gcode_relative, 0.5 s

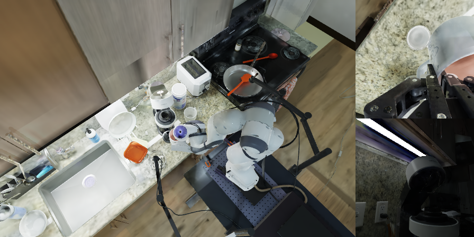R 369 150 160, 22 -27 -94, 72 70 -3, 7. Camera -83 552 1556, 37 -29 -89, -63 -77 -1

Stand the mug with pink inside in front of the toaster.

G91 G1 X-23.0 Y-67.4 Z-2.2 A-6.5 B5.1 C-10.4 S0.0
